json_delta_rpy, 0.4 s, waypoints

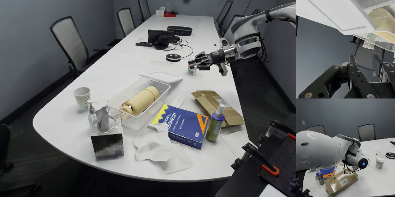R 677 -184 213, 65 66 -37, -76 60 -27, 34. Camera 142 573 606, 63 -53 -57, -63 -77 2

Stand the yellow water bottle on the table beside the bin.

{"arm": {"position": {"x": -7.9, "y": 139.8, "z": -1.1}, "rotation": {"roll": -25.3, "pitch": 6.7, "yaw": 9.4}, "grip": 0.56}}
